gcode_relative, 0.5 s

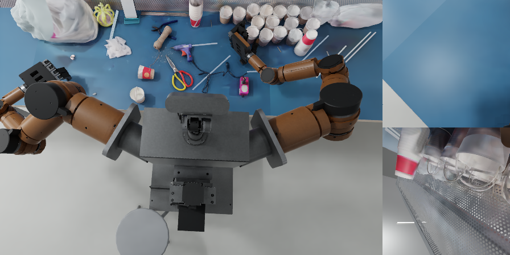R 594 -295 67, 66 -75 -8, -72 -59 -37, 91, tips -95 -65 156, -133 -160 152, -108 -179 151, -37 -90 44, -19 -109 35. L 257 733 43, 12 12 -99, 98 -18 10, 64, tips -94 72 151, -112 137 154, -89 157 152, -37 91 43, -18 109 35. Camera -225 2 1251, 22 1 -97, 5 -100 0

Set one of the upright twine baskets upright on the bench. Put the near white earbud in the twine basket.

T1 G91 G1 X0.2 Y-0.3 Z0.1 A0.0 B0.0 C0.0 S78.7
T1 M100 (thumb) -0.4 -1.4 -1.0
T1 M100 (index) 9.2 10.3 2.0
T1 M100 (middle) 8.2 9.9 1.7
T2 G91 G1 X7.6 Y5.9 Z-15.9 A0.0 B0.0 C0.4 S52.5
T2 M100 (thumb) 0.0 1.2 -1.0
T2 M100 (index) 7.5 -9.4 -0.8
T2 M100 (middle) 7.2 -9.6 -0.5
